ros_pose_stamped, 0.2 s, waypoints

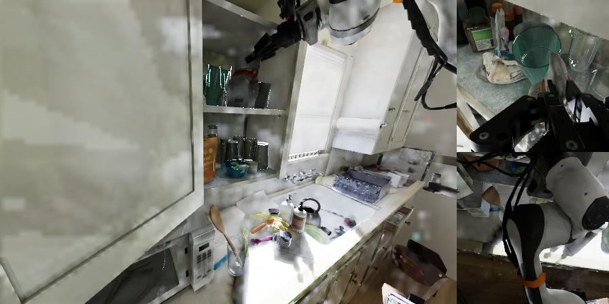R 654 17 831, 83 29 -47, 34 -94 1, 18. Camera 299 496 648, 65 -71 -27, -73 -69 5
pose: {position: {x: 0.6545, y: 0.0169, z: 0.8312}, orientation: {x: -0.844, y: -0.151, z: -0.509, w: 0.082}}
gripper: {position: 0.0179}

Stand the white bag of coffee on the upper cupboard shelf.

pose: {position: {x: 0.6545, y: 0.0172, z: 0.8315}, orientation: {x: -0.843, y: -0.151, z: -0.510, w: 0.083}}
gripper: {position: 0.0000}
